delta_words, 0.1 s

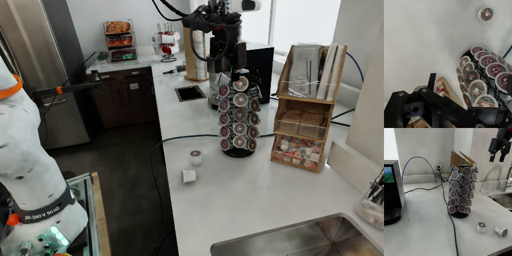R 86 194 639, 0 100 5, -42 -4 91, 88. Camera 561, -4 49 87, 100 9 0

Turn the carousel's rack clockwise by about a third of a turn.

R right 23 up 15 away 45 tipnear 1 ccw 7 tipleft 1
